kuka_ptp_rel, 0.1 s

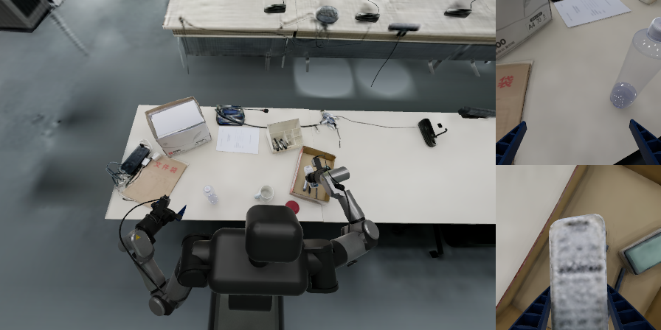R joints -29 -62 20 -94 121 -72 98, 449 -339 119, 34 10 -93, 26 -97 0, 50. L joints 31 25 54 -124 -87 -78 -37, 239 411 220, 75 -31 -59, -39 -92 -1, 101. Camera 13 44 1285, 39 0 -92, 4 -100 1

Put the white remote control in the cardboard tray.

R: PTP_REL {A1 3.15, A2 0.34, A3 -0.46, A4 0.43, A5 2.24, A6 2.89, A7 1.67}
R: GRIP(8.9)
